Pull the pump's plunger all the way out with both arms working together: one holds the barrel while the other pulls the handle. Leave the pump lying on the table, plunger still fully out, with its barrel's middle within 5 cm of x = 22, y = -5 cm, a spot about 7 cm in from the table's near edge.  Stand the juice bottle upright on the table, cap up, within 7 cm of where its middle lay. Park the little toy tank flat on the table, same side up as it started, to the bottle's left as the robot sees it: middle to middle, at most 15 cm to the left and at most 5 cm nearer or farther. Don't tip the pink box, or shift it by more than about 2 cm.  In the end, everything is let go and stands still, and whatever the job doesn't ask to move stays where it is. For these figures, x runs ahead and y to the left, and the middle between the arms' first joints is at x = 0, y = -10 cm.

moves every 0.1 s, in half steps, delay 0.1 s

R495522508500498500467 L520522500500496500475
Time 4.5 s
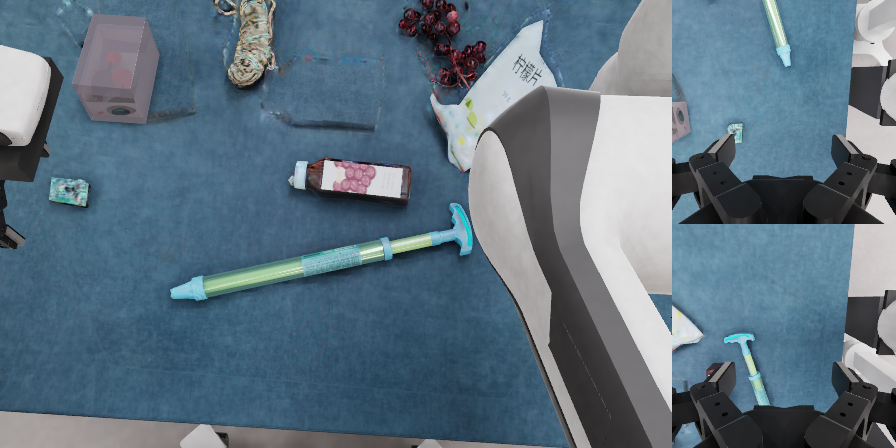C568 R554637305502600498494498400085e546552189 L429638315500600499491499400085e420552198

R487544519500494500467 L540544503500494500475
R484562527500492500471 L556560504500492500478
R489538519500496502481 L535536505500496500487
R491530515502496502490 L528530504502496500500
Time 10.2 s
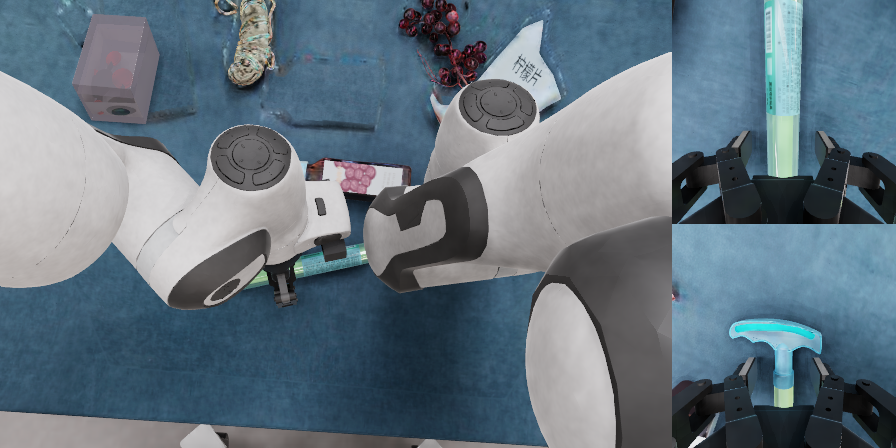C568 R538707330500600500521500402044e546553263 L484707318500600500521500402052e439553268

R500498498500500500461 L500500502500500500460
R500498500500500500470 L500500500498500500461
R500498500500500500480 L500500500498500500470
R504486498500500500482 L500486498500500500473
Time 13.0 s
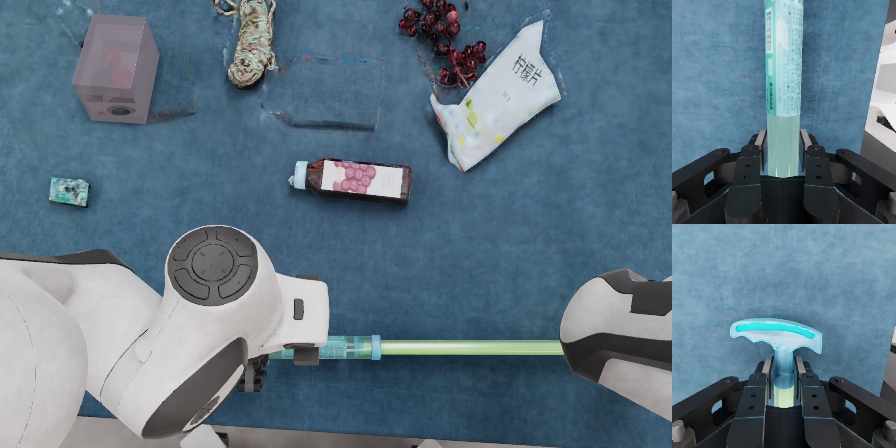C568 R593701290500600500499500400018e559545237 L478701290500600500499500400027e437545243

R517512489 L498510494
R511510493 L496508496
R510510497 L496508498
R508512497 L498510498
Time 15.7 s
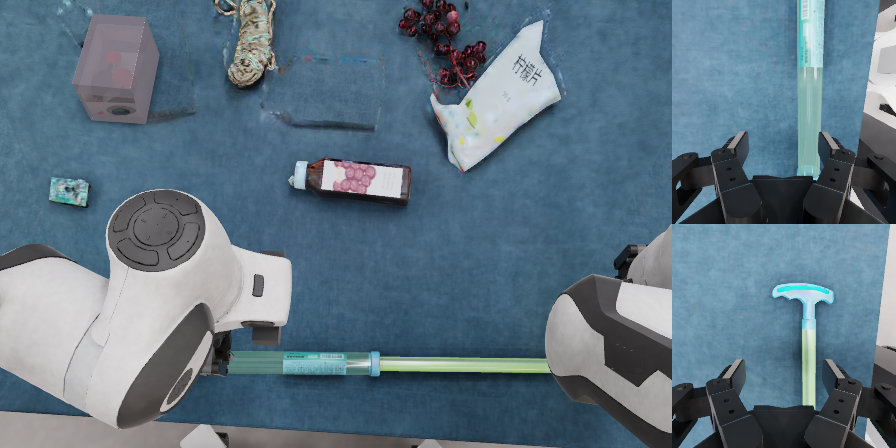C568 R585688295510599499496500400068e550544219 L468692296499600500495500400062e431544228

R462502525500502496500 L478500522
R458502529500502494500 L472502526500504498500
R435504543499502492500 L457504538
R456504528498502494500 L474504524
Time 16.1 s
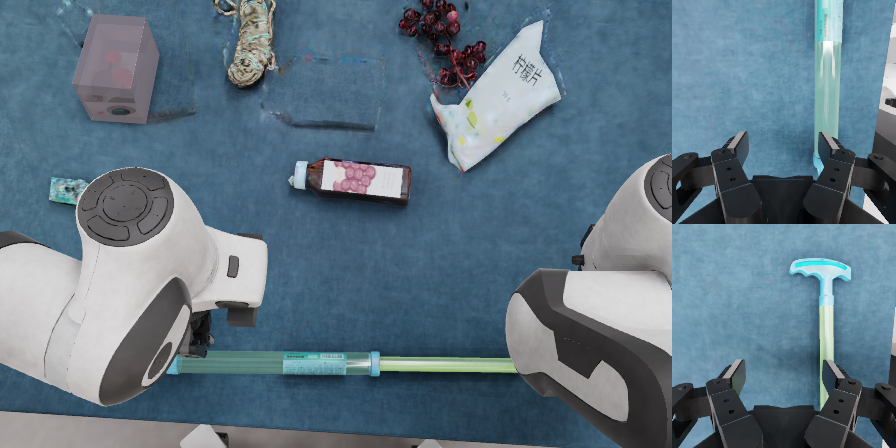C568 R576688302514599499496500400068e548544223 L461692301500600501494501400062e431544230

R468502523498502494500 L482504522498502500500
R460500531499504492500 L476502528498504500500
R435504543499504490500 L457504540
R458504525 L474502524
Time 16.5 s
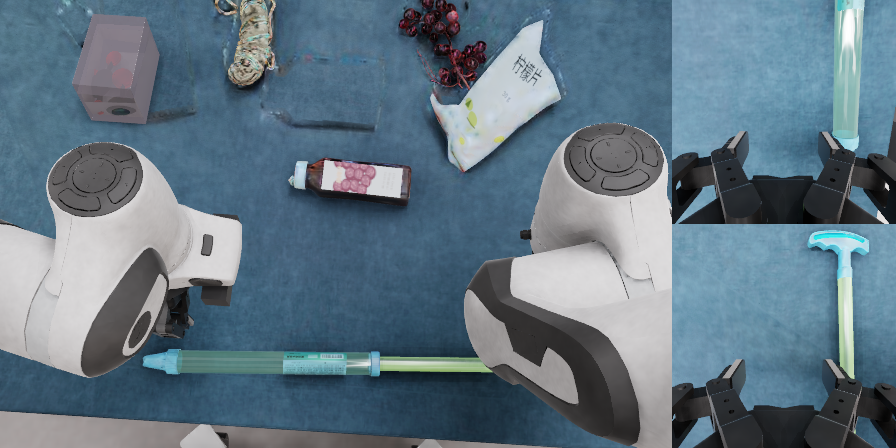C568 R567688308519598499494500400068e547544229 L455692307500600500493500400062e430544234

R468502525498502496500 L479502520500504498500
R458502529500502494500 L474502526
R433504541499502490500 L457504540
R458502525498502494500 L474504526
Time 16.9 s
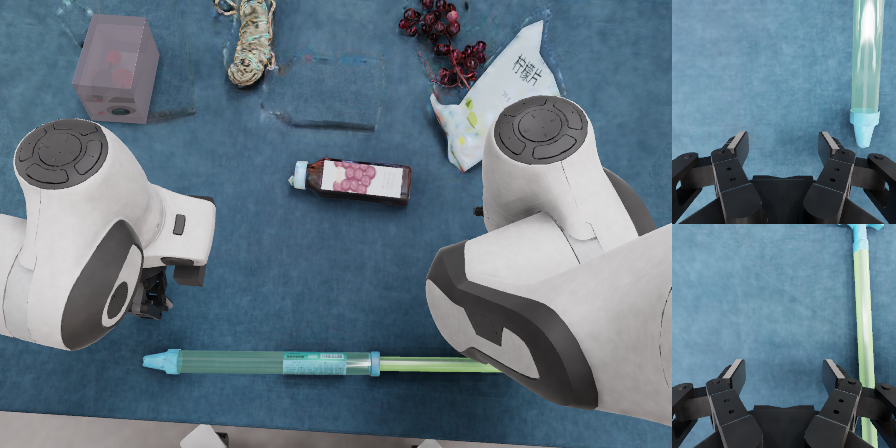C568 R558689315523597498493500400068e546544235 L448693312500600500491500400062e429544238

R468500523498504494500 L482504524500504500500
R460502531500504494500 L474502526
R433506541499502490500 L457504540
R458504525498502494500 L474504524500502498500
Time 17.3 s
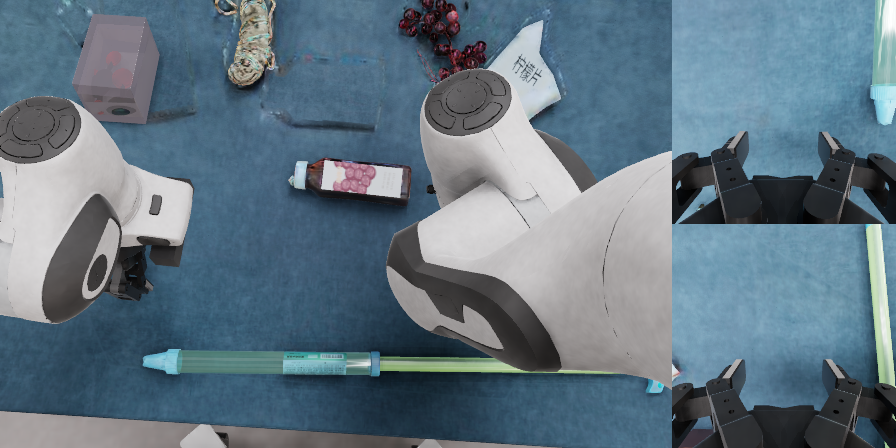C568 R548689321527596497492500400068e546546242 L441693318500600500490500401062e428544243

R470500524500502494500 L480504522500504500500
R458500531500502494500 L474502526
R433504541499502490500 L457504540500504500500
R456504526497504492500 L474504526
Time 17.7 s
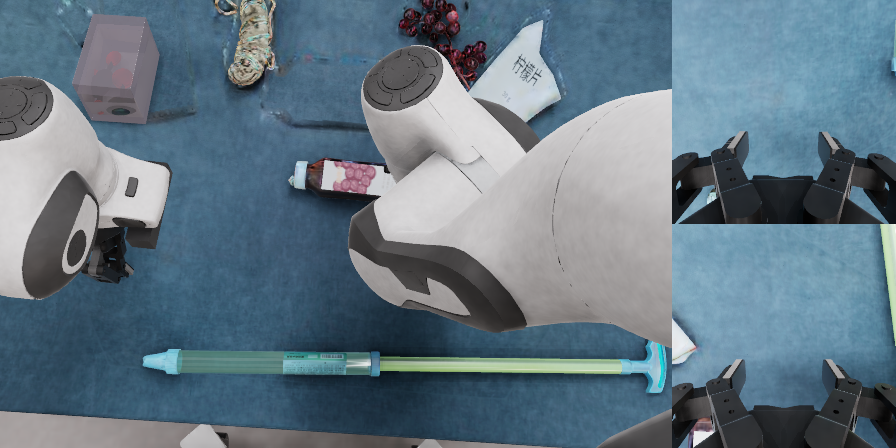C568 R539690327531595497491500400068e545548249 L435693324499600501488501401062e427545247

R468500525500504494500 L482504524
R460500529500502494500 L476502528
R435502541499502490500 L457504540498502498500
R456504524497502492500 L472504524
